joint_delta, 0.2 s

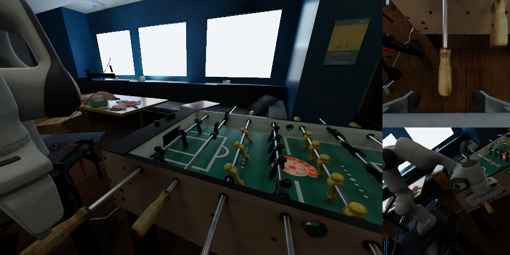R joints -27 19 -21 -131 13 148 -72, 352 -402 151, 0 0 -100, 86 -51 0, 78. Camera 621 -629 407, 11 93 -36, 99 -11 0

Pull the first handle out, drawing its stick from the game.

R510472488496476477519500
